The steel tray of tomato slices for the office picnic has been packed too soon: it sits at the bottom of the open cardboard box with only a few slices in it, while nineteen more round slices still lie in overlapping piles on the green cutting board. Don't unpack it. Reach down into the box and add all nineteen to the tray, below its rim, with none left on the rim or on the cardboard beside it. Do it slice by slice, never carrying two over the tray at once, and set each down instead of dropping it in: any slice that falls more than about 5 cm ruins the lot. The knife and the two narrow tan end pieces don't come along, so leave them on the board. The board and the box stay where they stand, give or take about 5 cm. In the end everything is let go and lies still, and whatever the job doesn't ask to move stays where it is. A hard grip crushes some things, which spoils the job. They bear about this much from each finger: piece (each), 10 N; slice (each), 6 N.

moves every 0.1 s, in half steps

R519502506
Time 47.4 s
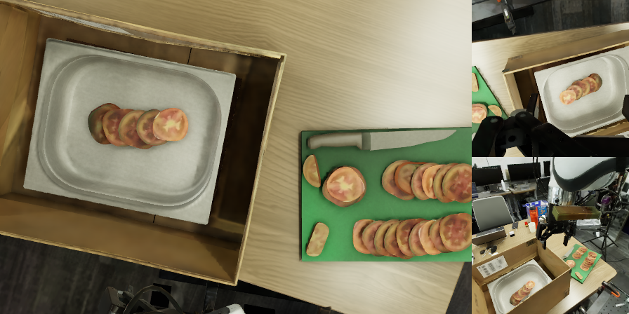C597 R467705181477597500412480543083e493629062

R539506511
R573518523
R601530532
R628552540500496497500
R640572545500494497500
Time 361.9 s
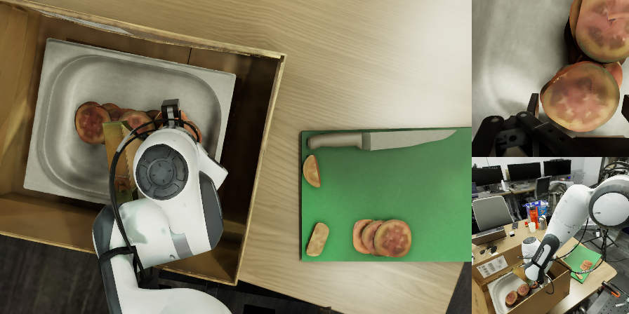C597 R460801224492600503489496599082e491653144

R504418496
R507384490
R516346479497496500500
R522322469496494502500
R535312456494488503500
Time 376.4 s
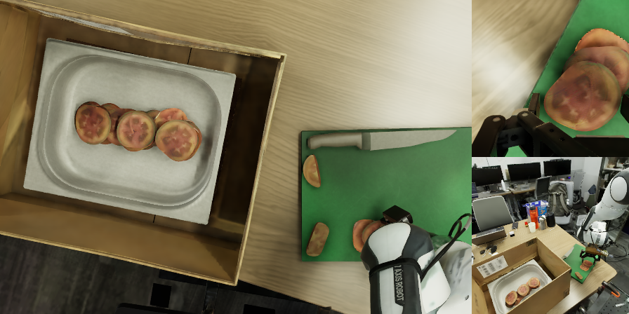C597 R558810178475597498453490588077e527650135

R500498500500500500494
R499496499
R500482497
R500466497
R501452496
R501440493
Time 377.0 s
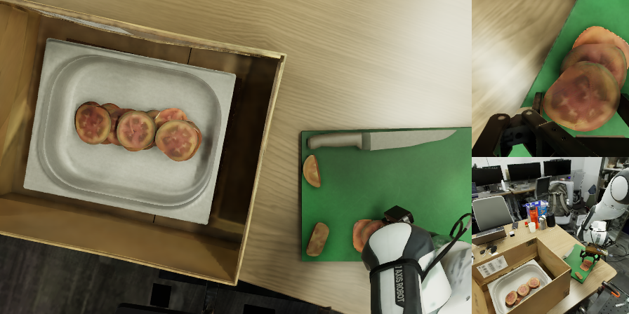C597 R558809178475597498453489588075e526650134

R499444489
R493456483
R489466479494500503500
R486476479493500502500
R488480478492500503500
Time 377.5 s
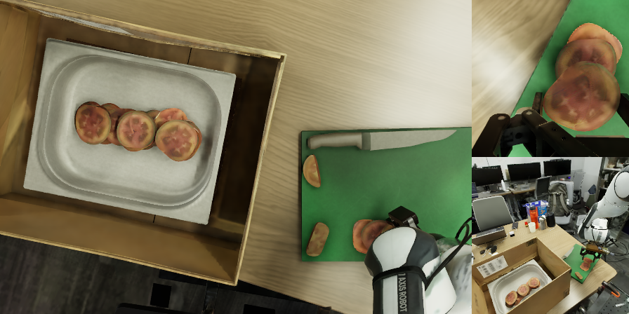C597 R559805179476597500453488588075e525647132

R489480479493500502500
R492480485494500503500
R494482492
R496488496
R499496499
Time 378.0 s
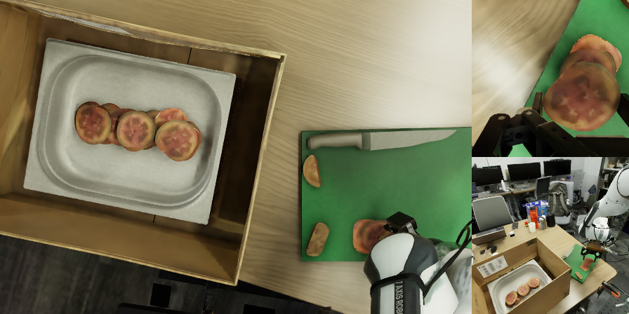C597 R558802177474597498453490588075e524645130

hold
R500506500
R501506501
R503506503
R503506503
R503506503
R503506503
R503506503
R503506503
R503506503
R503504503
R504504504
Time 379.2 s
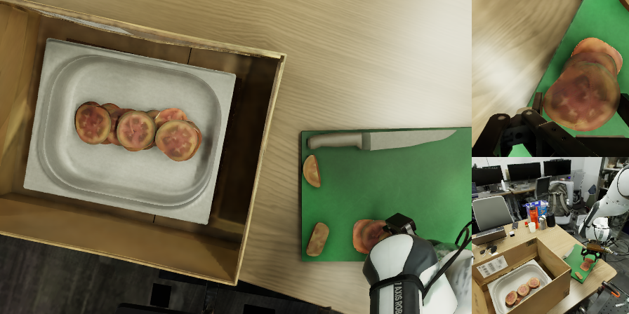C597 R558802176474597497454490588075e524645130

R503502506
R503502506
R502500504
hold
hold
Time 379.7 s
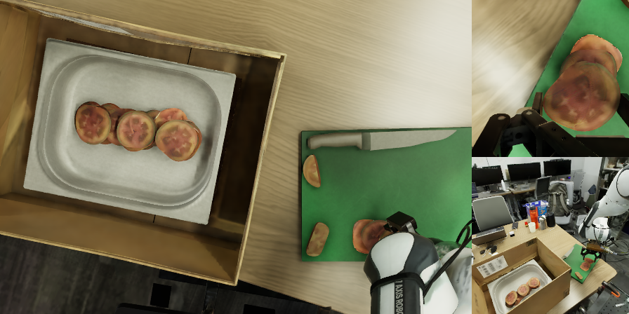C597 R558802177474597497453490588075e524645130

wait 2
R497480500
R494458503
R483420507
R469384510
R444350514500504500500
R424328515
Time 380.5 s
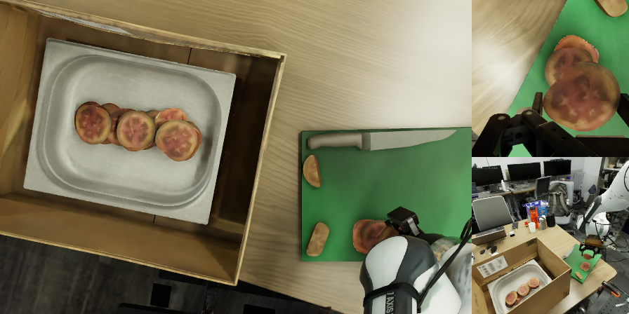C597 R556790182476597497453491588075e520640123

R400324515500508500500
R387326514499510499500
R376340515500510497500
R372352516500512497500
R365366521498512496500
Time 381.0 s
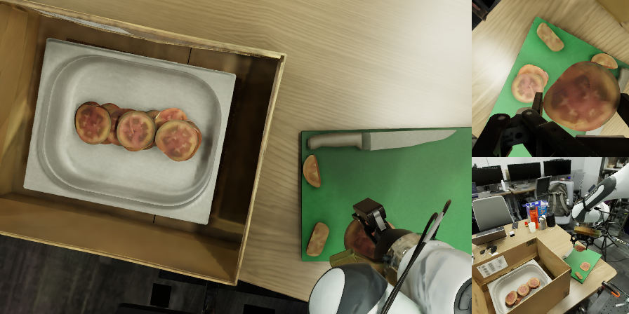C597 R540764190478597498456492589075e509630106

R362376524497514494500
R358390528498516493500
R357398533497516492500
R355410539497518492500
R355418544497518492500
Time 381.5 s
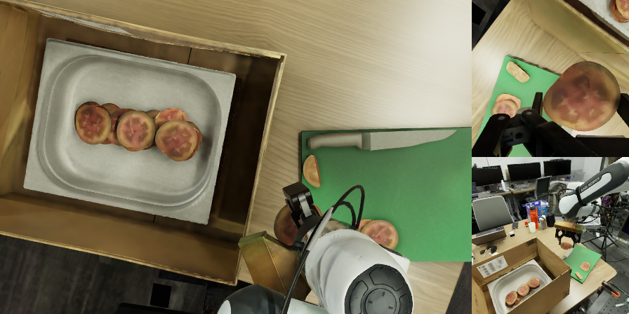C597 R510743200483598500465493593075e502627094

R351432549495520490500
R350446553495520490500
R350476556495520490500
R352506560495518490500
R360548562494518492500
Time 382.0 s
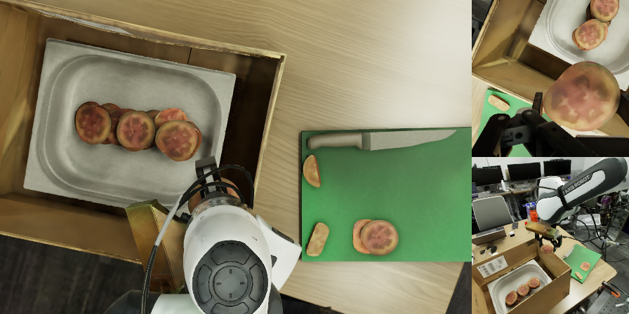C597 R481735209489599502475495597075e497627097

R366582568495518490500
R378612570497518492500
R383630570498516493500
R393642565500514494500
R401648562498512496500
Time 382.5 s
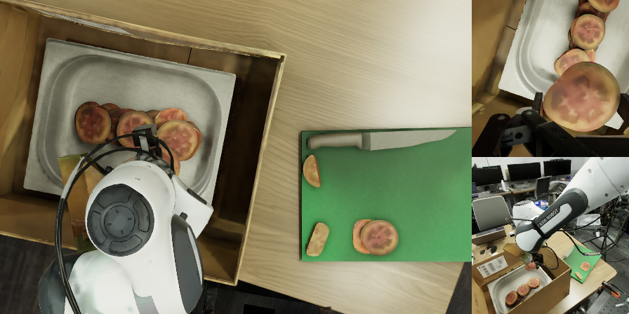C597 R458755219494600501484498599075e493634117

R412654555500510497500
R421660552500510497500
R434656546501508499500
R445652540501508499500
R464634534
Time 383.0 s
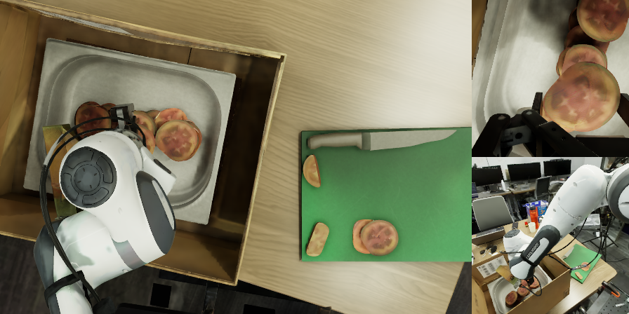C597 R445784224496600501488499599075e486647137

R475616531
R484586526
R491564522
R495540517
R498526514
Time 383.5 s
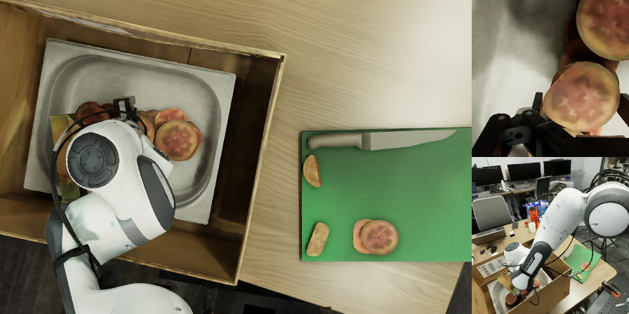C597 R442799226496600500489499599075e483657146

R499512513
R501504511
R500500508
R502500507
R503500506
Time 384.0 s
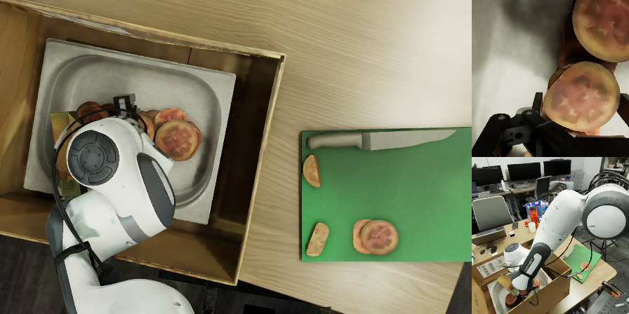C597 R442800227496600501489499599075e483658147

R502500504
hold
hold
hold
hold
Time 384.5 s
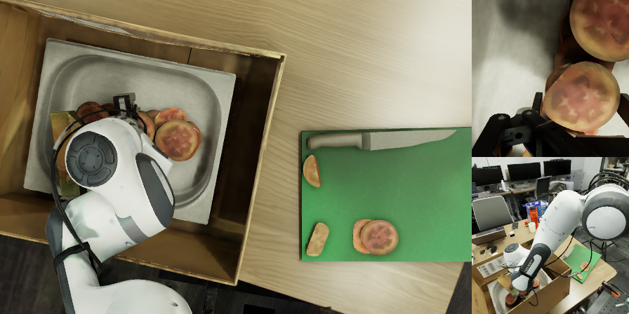C597 R442800228496600502490498599075e482658147

hold
R500500500500500500505
R500500500500500500505
hold
hold
hold
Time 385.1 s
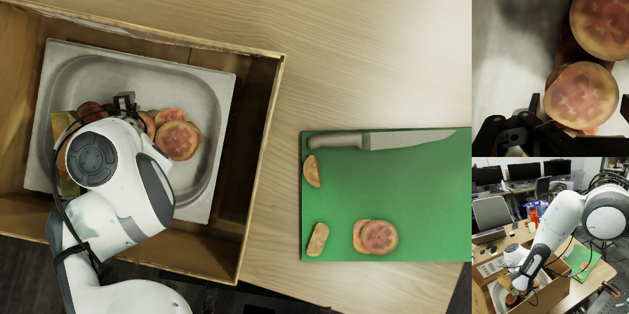C597 R442800228496600502490498599080e482658147

hold
R501480499
R504458498
R511422494
R519388488
R537352471
R552328455494500500500
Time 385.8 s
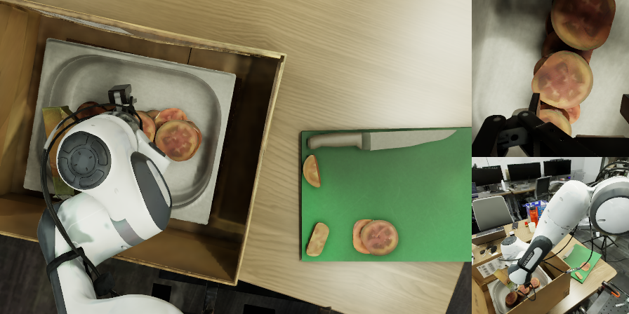C597 R443790231497600505490495599080e483654143

R568320437493500502500
R578320425492498503500
R589330416490498505495
R595340410490496505495
R604354405492496506500
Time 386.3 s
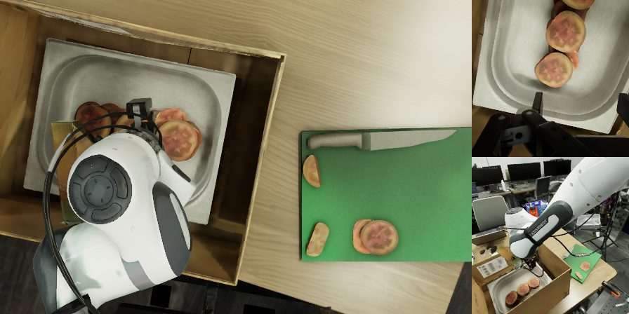C597 R458757226497600505493495600074e492636123

R608364401492496506500
R619382398493498507500
R628394394492498509500
R637428390492498509500
R644456388493498510500
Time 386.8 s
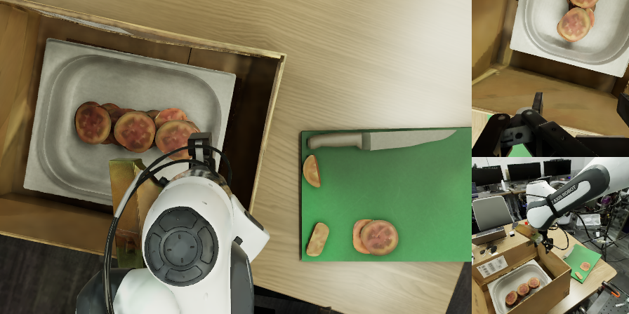C597 R483737215496600503495497600074e497628103

R643494387493498510500
R640522389493498510500
R632548393495496512500
R625562400498496511500
R619578410501498511500
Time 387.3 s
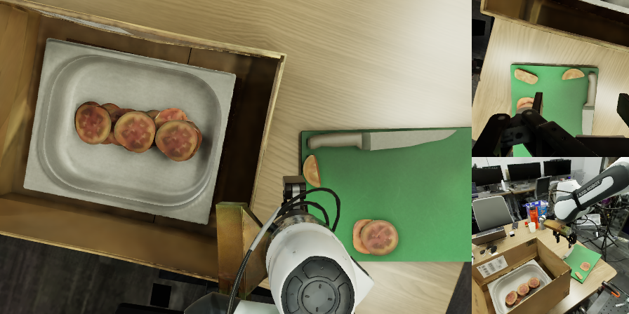C597 R509741201495600499496501600074e501627093

R615586418501498511500
R608598425502498510500
R604606432502498510500
R597622440502498510500
R593632444500498508500
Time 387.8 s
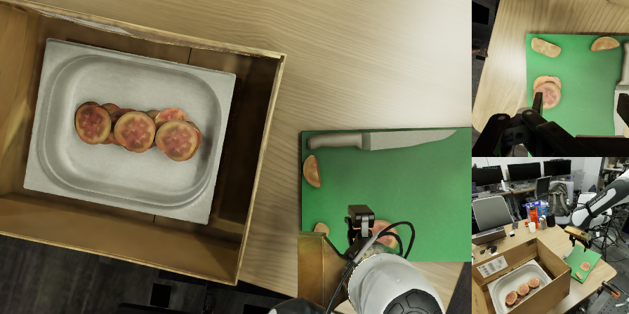C597 R535761187492600499498501600074e506628097

R584644452500496508500
R579650458500496506500
R565648467500496506500
R555644472
R539628481
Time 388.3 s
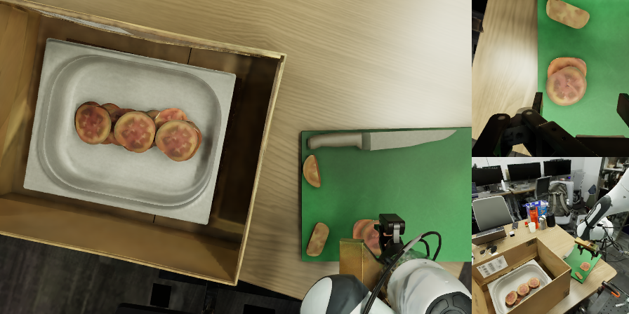C597 R548786178490599499499501600074e513634115

R529612491
R516588501
R507568507
R502542507
R499522507
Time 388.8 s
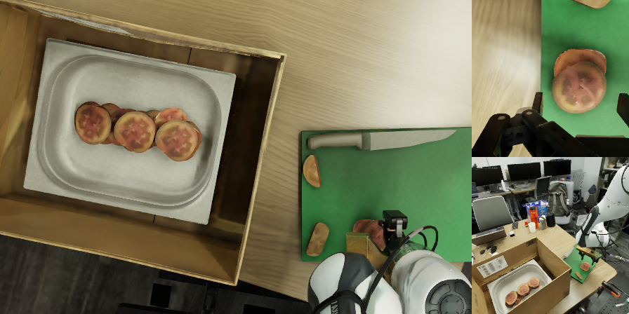C597 R552800177490600497498502600074e517641127

R497508506504498504500
R496502504504498504500
R496500504504498504500
R496500502
hold
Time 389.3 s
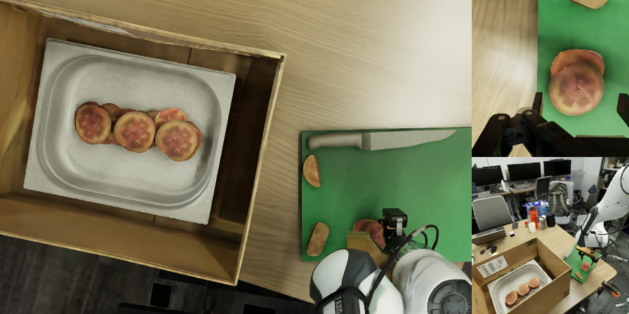C597 R551801178489599499497501600074e518642128

hold
hold
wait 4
R499506499
R499512499500500497500
R499518499
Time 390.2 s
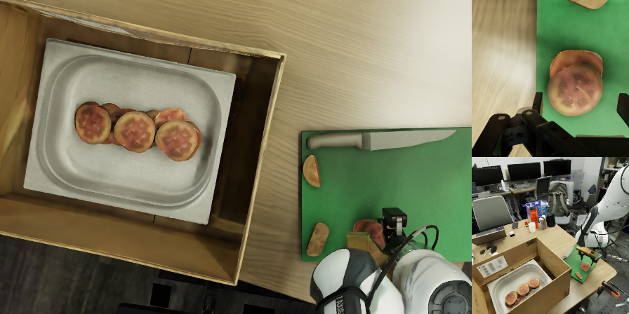C597 R551801178489599500497500600074e519642128

R497522497498498496500
R498526496
R498522496
R500522497
R499522499
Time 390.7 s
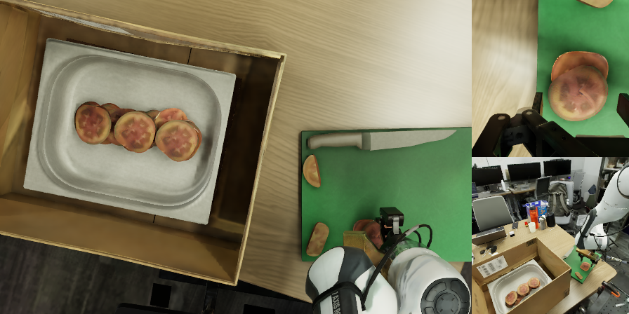C597 R551804178490600499496501600074e519644130

R500524500
R501526501
R503524503
R503524503
R504524504
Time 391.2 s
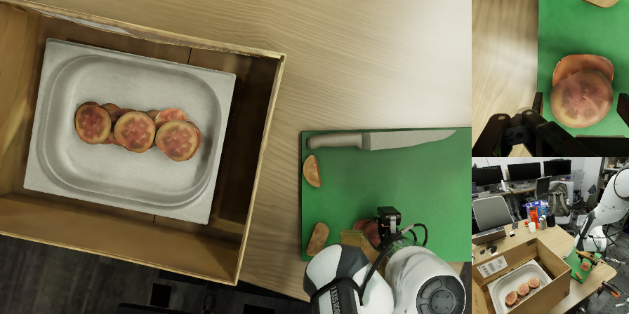C597 R551808177491600499496501600074e520645132

R504520504
R504516504
R503510503
R503508503
R503506503
